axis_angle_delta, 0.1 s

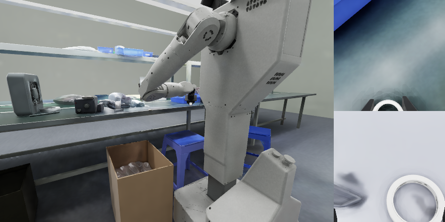R 945 -254 595, 83 9 -54, 11 -99 0, 89. L 534 -162 14, 56 -45 -70, -63 -78 0, 23. Camera -498 652 206, 86 -47 -20, -48 -88 0

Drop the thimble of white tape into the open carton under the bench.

right position: 0.0 0.0 0.0; gripper: 9.0
left position: 0.0 0.0 0.3; gripper: 0.9
